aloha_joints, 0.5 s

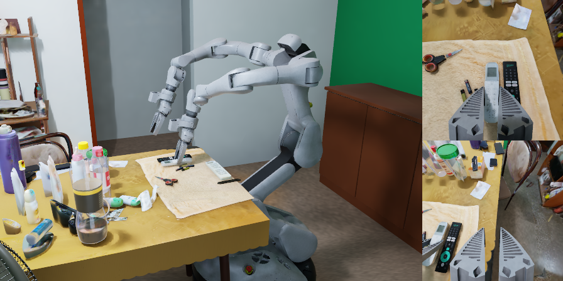R joints 38 -74 -120 -97 112 -49 -19, 592 -377 120, 42 7 -90, 14 -99 -1, 42. L joints -18 -8 115 -68 -165 6 63, 522 -152 29, 31 0 -95, 0 -100 0, 40. Camera 1009 1688 827, -32 -88 -34, -94 34 0
[-0.312, -0.136, 2.002, -1.192, -2.882, 0.105, 1.098, 0.34, 0.666, -1.295, -2.098, -1.689, 1.950, -0.860, -0.335, 0.35]

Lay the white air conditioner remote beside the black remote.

[-0.311, -0.134, 2.003, -1.196, -2.876, 0.103, 1.103, 0.30, 0.666, -1.294, -2.098, -1.686, 1.945, -0.866, -0.335, 0.36]
